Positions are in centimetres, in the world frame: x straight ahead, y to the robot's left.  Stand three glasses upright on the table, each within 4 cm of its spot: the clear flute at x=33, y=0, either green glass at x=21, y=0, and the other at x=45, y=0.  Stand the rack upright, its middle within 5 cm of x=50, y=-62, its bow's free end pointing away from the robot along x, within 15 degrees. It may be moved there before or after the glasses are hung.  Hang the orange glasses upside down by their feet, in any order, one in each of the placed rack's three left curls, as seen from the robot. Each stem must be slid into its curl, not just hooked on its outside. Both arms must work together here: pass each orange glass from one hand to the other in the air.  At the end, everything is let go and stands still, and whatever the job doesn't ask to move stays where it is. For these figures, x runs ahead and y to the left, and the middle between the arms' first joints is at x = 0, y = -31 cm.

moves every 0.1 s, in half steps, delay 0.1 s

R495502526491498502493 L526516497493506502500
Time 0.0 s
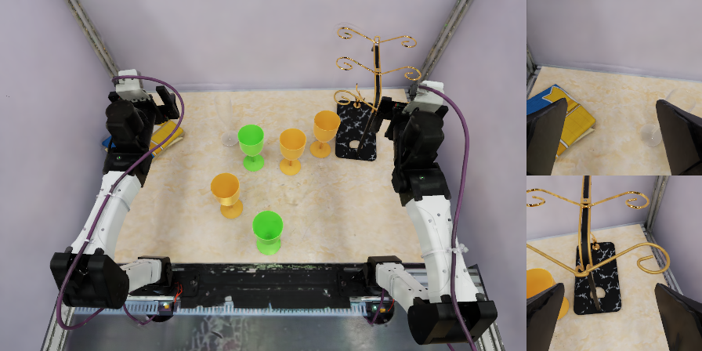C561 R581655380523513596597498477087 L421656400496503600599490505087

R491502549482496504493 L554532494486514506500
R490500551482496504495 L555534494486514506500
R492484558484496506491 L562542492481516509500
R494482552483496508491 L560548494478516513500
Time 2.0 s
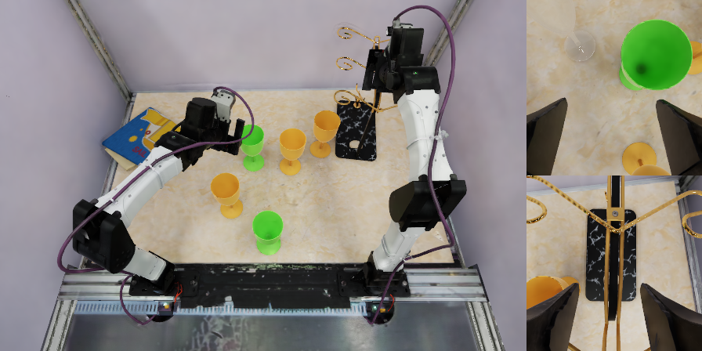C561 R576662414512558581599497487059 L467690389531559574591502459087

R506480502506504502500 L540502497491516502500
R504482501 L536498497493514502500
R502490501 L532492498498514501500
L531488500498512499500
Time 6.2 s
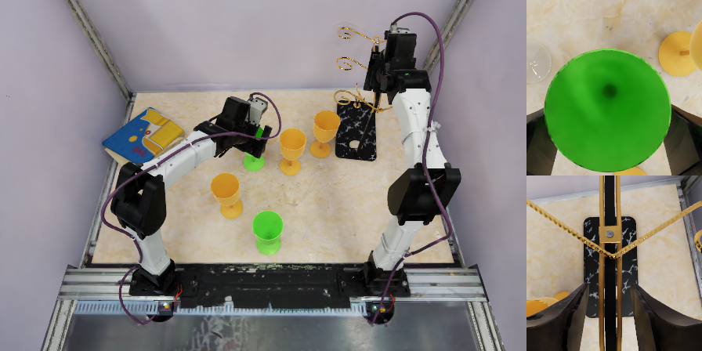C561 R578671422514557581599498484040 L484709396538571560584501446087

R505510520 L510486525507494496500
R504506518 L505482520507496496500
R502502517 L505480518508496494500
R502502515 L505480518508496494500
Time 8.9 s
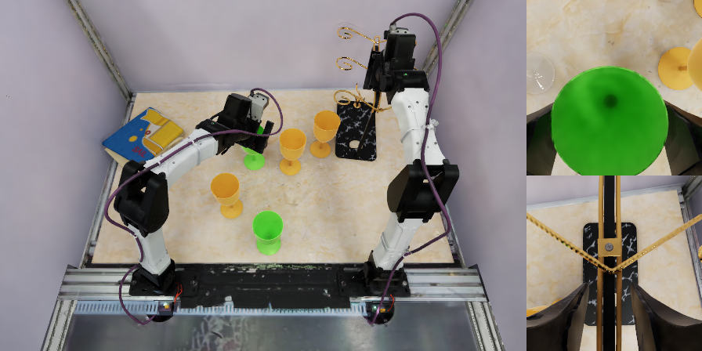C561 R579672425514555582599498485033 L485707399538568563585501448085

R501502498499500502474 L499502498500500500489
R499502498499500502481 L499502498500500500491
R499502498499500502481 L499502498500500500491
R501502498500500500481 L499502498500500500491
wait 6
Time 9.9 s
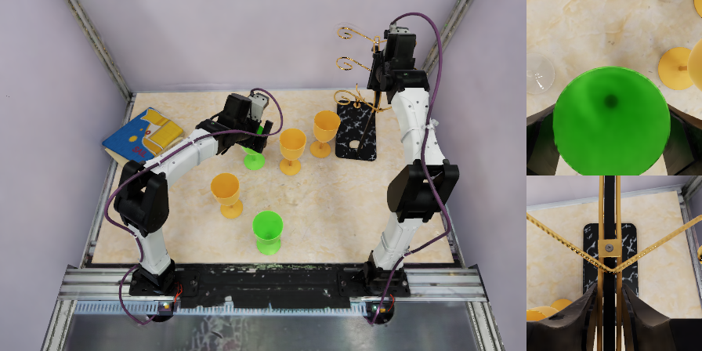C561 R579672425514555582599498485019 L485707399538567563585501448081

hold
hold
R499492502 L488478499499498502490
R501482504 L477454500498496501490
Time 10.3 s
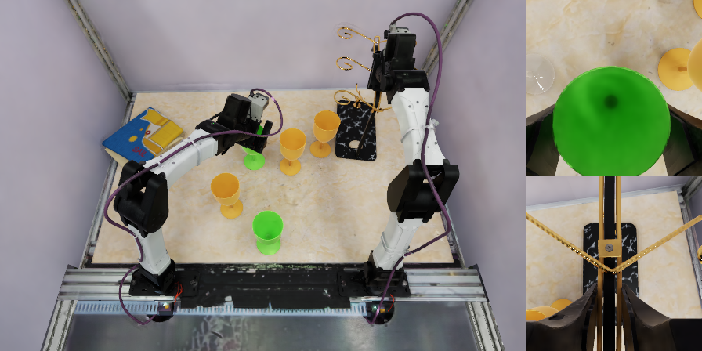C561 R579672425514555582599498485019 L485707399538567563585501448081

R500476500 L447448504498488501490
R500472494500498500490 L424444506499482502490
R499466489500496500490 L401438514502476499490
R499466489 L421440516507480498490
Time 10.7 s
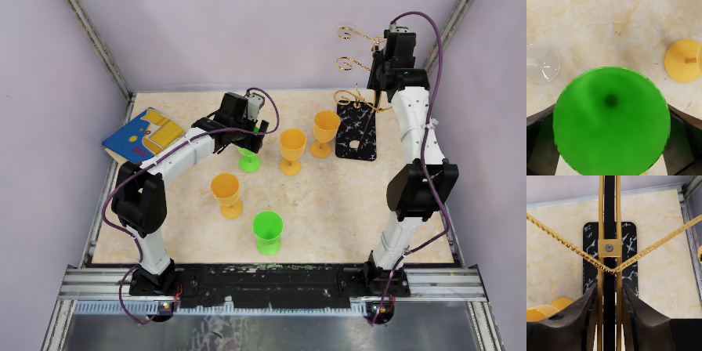C561 R579672425514556581599498485019 L480706399535570562587501451081

R499466481502496501490 L424448512507480496490
R499466475504494499490 L423460508505480497490
R496466468504492499490 L408468510503476497490
R496466468504492499490 L424466512505480497490
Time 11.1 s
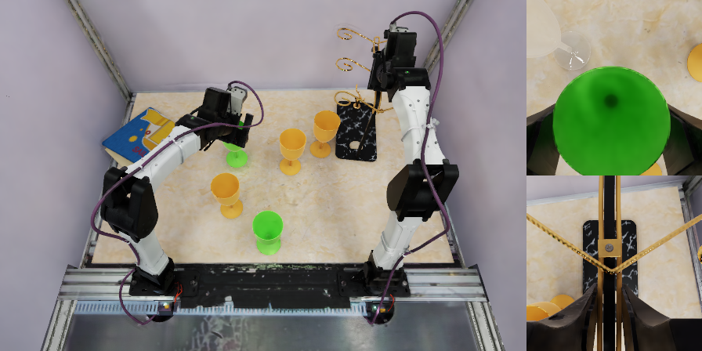C561 R579672424513557581599498486019 L468702400528570566591501459081

R497466460504492499490 L424464512507480498490
R496466455504492499490 L425466510507480496490
R495468451504492499490 L410470511507478496490
R496468455502494499490 L426470513507482496490
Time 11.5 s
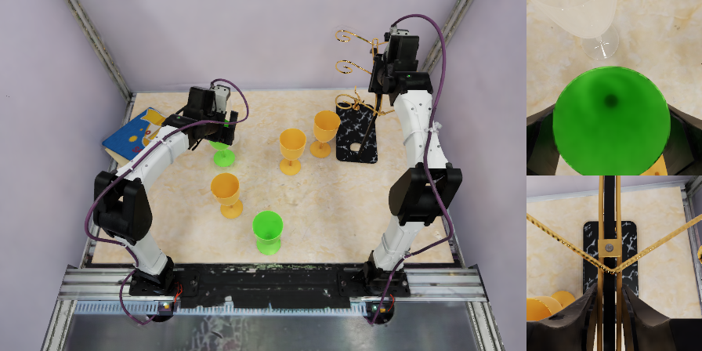C561 R579672421511557582599498488019 L457702402521570568595501469081

R495466457502494499490 L427468515509482496490
R495466457504492499490 L431468516509482496490
R495466451504492499490 L417470517509480496490
R496466455504492499490 L431466518509482496490
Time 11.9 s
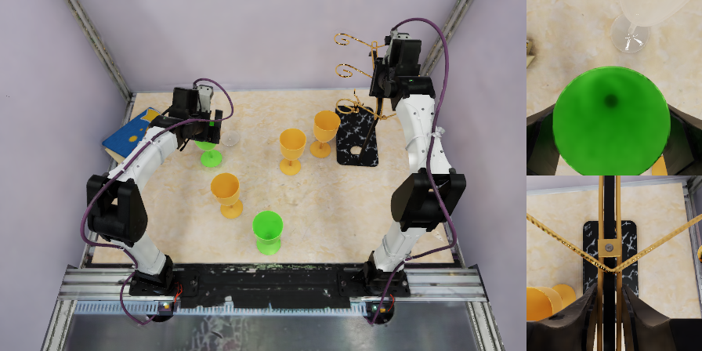C561 R578672418509557582600498491019 L445703402514571569598501478081

R496466455502494499490 L426466519511482497490
R493466457504492499490 L428466520511484497490
R494466453504492499490 L418468521511482497490
R491466442504490499490 L411472523513480497490
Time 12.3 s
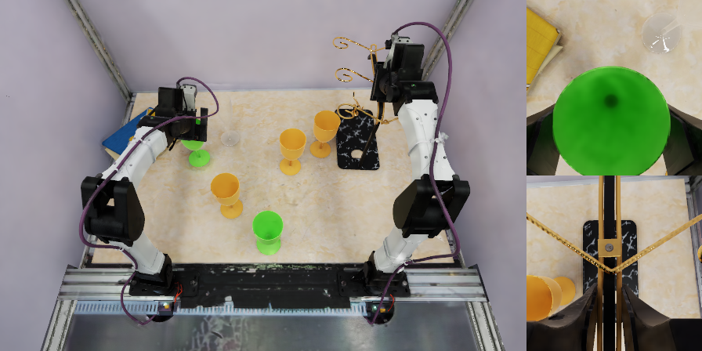C561 R578672414507557582600498493019 L433703404507572569599502489081

R491466442504490501490 L421474522513482497490
R493466448504492499490 L449474519513490497490
R492472452504492499490 L470480519513494497490
R493476457506492500490 L482488520513498497490
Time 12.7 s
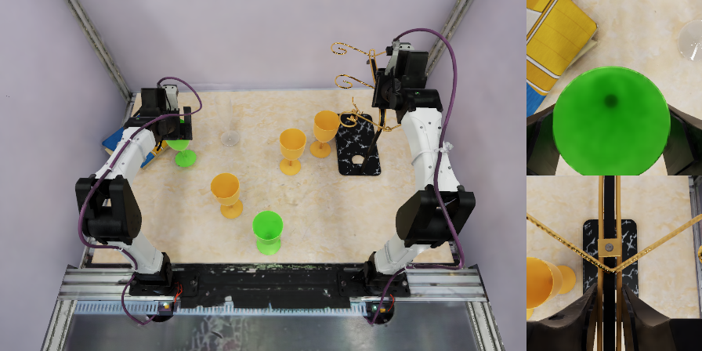C561 R578672408504558581600498496019 L421705405499572570600502499081

R494474463506494500490 L489490518513500497490
R494480467506494500490 L493492519513500499490
R495484474504496501490 L494488521513500497490
R496486476504496501490 L495494517511500499490
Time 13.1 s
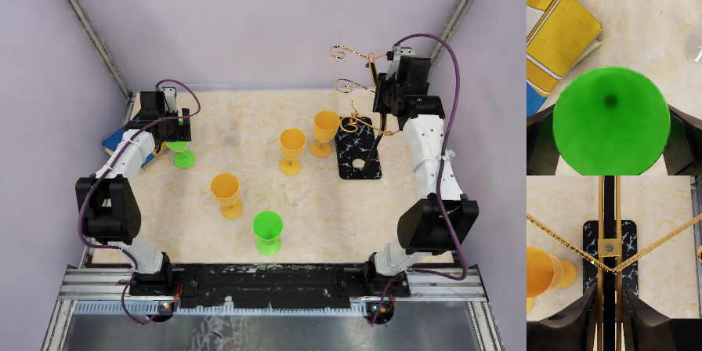C561 R577672405503557582600498498019 L420707405499571571600502500081

R496488476 L496498514509500498490
R497492474 L495498511507500498490
R495498472 L496498507
R496502470 L495498505
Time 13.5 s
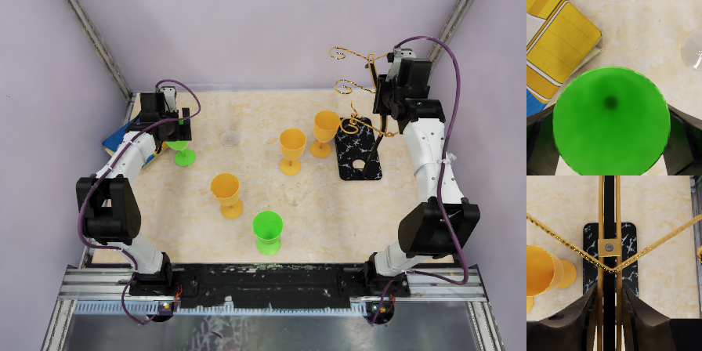C561 R577672404502555583600498499019 L420707407499568573600501500081

R495502472 L495498505
R497502474 L495498505
R496502478 L495498505
R496502478496496501490 L495498503
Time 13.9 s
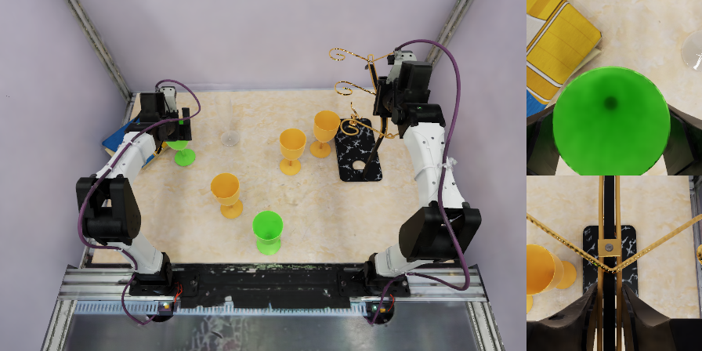C561 R577672403502554584600498499019 L420707407499568573600501500081

R496502478496496501490 L495498503
R496502478494498500490 L497498503
R497502481494498500490 L497498503
R496502482 L499498504
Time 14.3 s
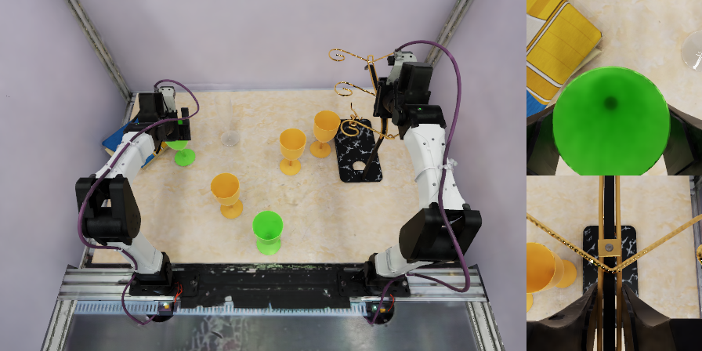C561 R577672402502554584600498500019 L420707407500568573600500500081

R497502487 L499498504
R499502489 L499498504
R497502495 L501498502
L501498502
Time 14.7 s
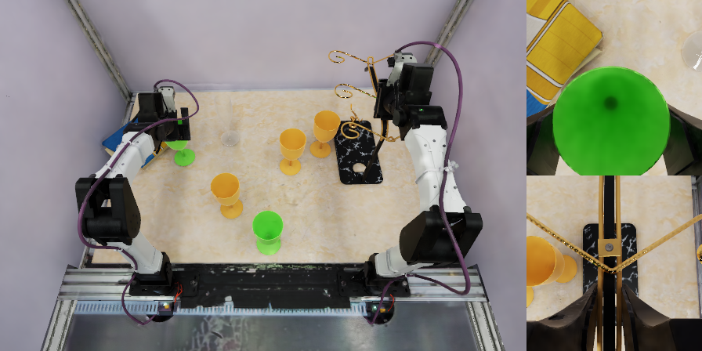C561 R577672400501555583600498500019 L420707407500568573600500500081

L501498502
L501498502
L501498502
L501498502
L501498502
L501498502
L501498502
L501498502
hold
L501498502
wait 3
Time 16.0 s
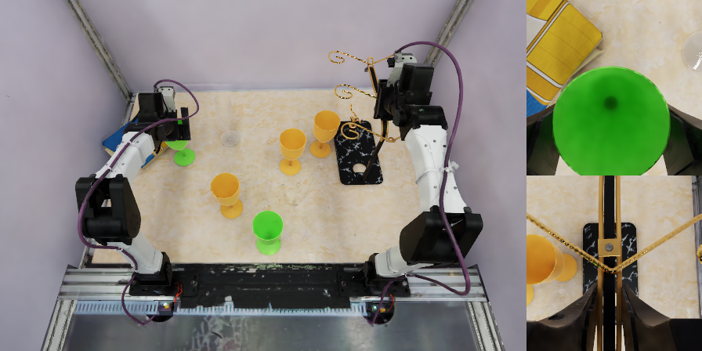C561 R577672400501556583600498500019 L420707407500568574600500500081

hold
R501500502500500500526 L501498502500502500514
R501500502500500500526 L499498502500502500507
R501500502502500501524 L499496502499502502506
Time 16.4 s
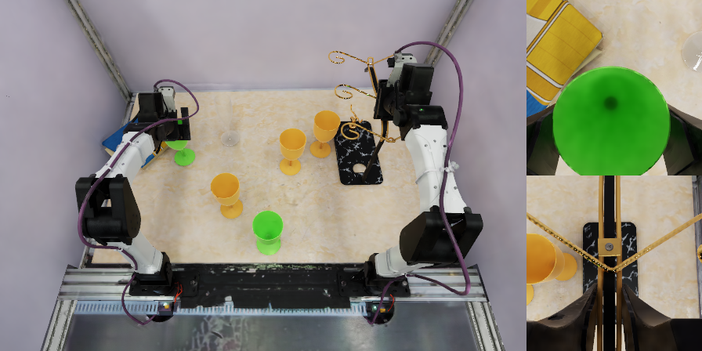C561 R577673399501557582600498500031 L420707407500568574600500500083

R502488515508500500500 L500496500
R501482521513500499500 L500496500
R501482519513500499500 L500496500
R501484519511500499500 L500496500
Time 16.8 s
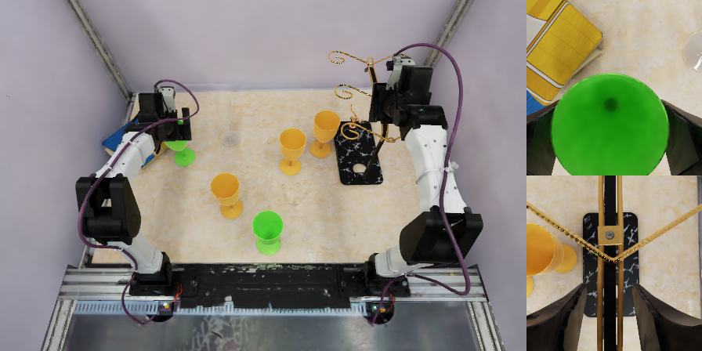C561 R577674398501559581600498500044 L420707407500568574600501500086

R502468501508500500505 L500480484
R501454480504500499505 L500464463
R501438459502500501509 L499450444
R501426442502500501506 L500432432
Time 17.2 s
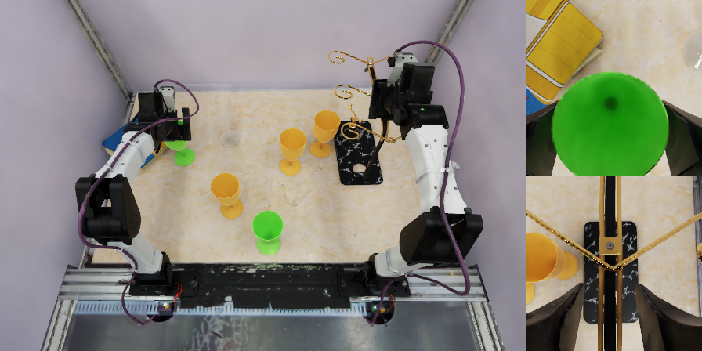C561 R577670399501556583600498500049 L420706406500568573600501499086

R500422423500500500524 L508414434509508498500
R501420411498500499521 L516412440511516497500
R501436419496502501527 L542436468509522496500
R502456430494502500514 L568458494507524496500
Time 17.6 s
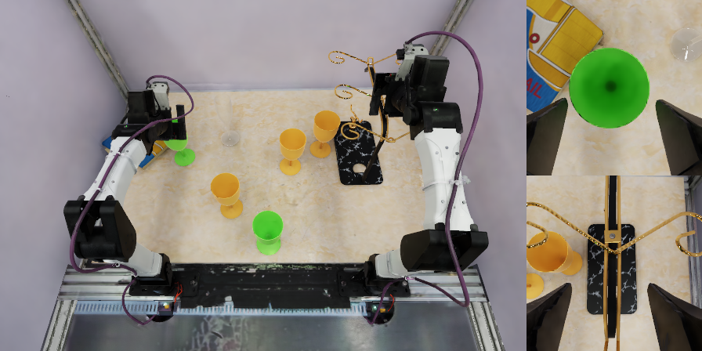C561 R576658392500553585600498501075 L420693400502563577600501497086

R504478441490502499509 L585474515507526496500
R504498455487502501500 L573486514505520497500
R505502466490502499500 L573494520505520497500
R505502474494502500500 L571492528507518496500
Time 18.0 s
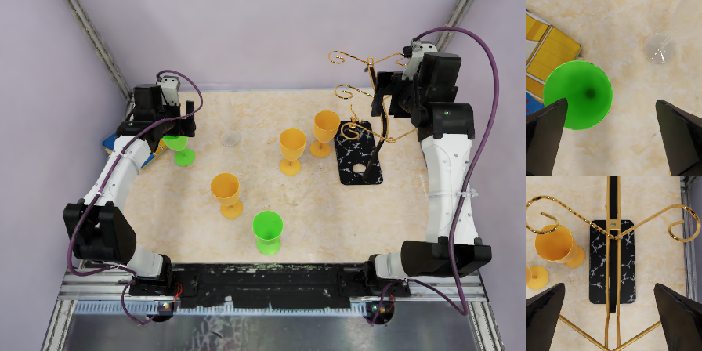C561 R576652387500553584600498501086 L430688401511560579599501486086

R506502479 L587482538512520495500
R505500481 L572480534512516495500
R505500481 L569484529514512495500
R505498483 L560490525512510495500
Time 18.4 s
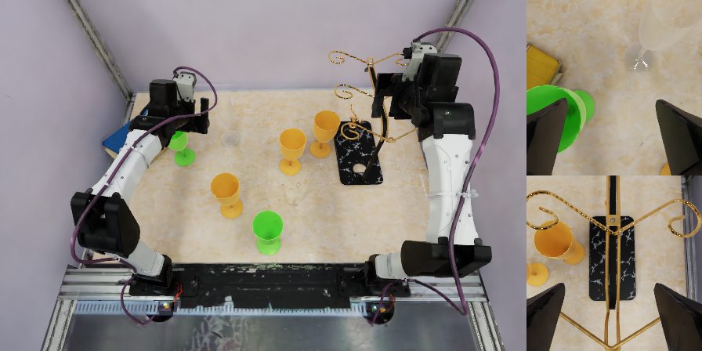C561 R576653385500555584600498501086 L441688405518558579597501477086

R504498486 L562494523512508495500
R502500492 L558496524510506494500
L544494520510504494500
L535490518509500496500
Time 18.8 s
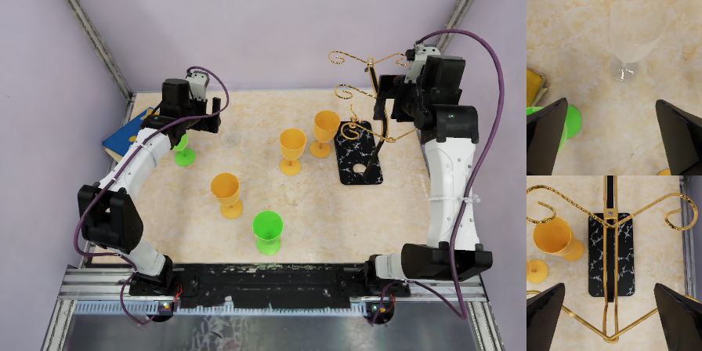C561 R577652383501555583600498500086 L449689407524556579596501471086

R499502502 L527488516509498496500
L525490513509498496500
L525492513507498496500
R499502504 L524494513505498495500
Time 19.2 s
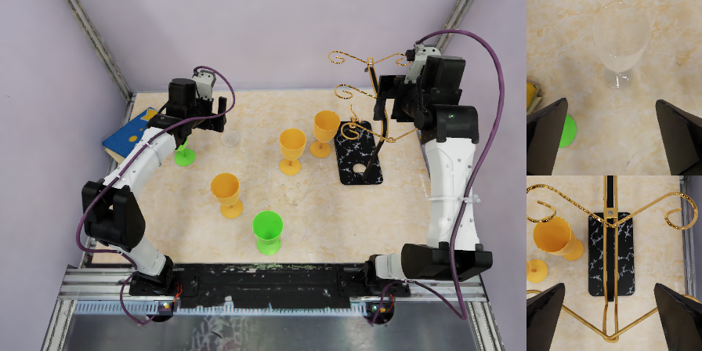C561 R577652383501555583600499500086 L453688409525554581595502469086

L524498511505498495500
L520496510505498495500
L514494508505496495500
L509494506504496495500
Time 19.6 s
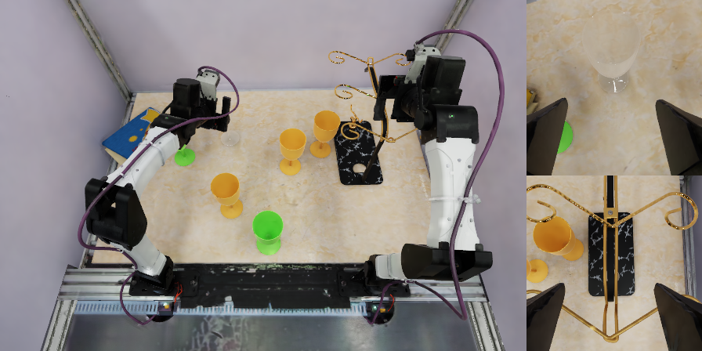C561 R577652383501555583600499500086 L456689410526553581595502468086

L507496504504496495500
L507496504502496494500
L505496504502496494500
L506498502
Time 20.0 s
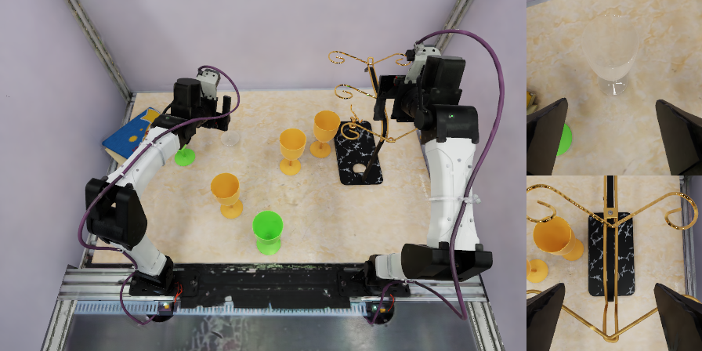C561 R577652383501555583600499500086 L456688410526552582595502469086

L504500501
hold
hold
hold
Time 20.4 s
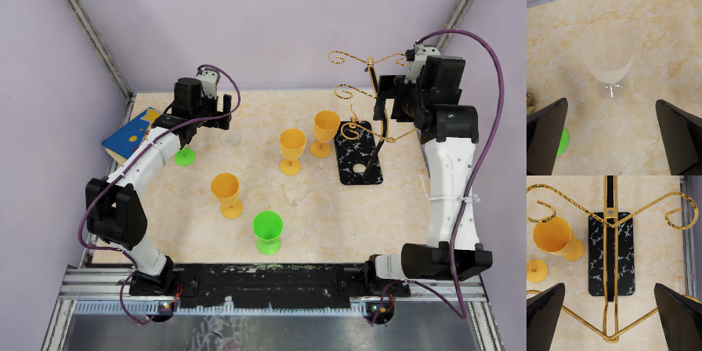C561 R577653383501556583600499500086 L457688411526551582595500470086

L499504498
L499504498
L499504498
L499504498
L499504498
L499504498
L499504498
L499504498
L499504498
L499504498
L501504498
L501504498
L501504498
L501504498
L501504498
L499518518
L498530537
L504538553500500500496
L508530560
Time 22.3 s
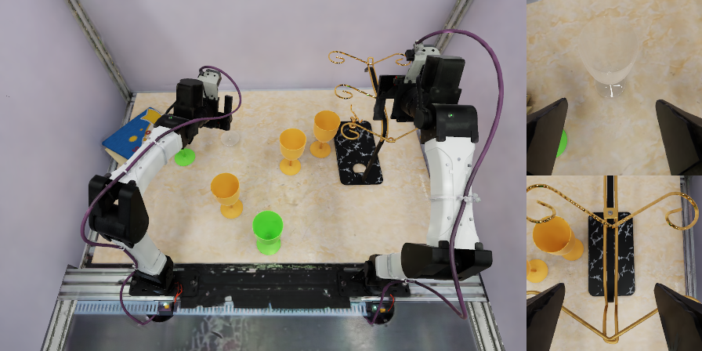C561 R577653383501556583600499500086 L457692412525553581595500470086

L506496554509500498500
L508472556516500496495
L506462554518500496495
L506468554516500496500
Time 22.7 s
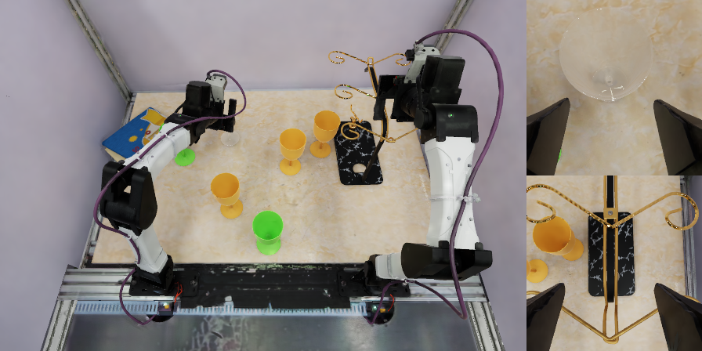C561 R577653383501556583600499500086 L459700417525556579595500470081

L504478545513500497500
L503480540511500499500
L502476538511500499500
L502472538511500497500
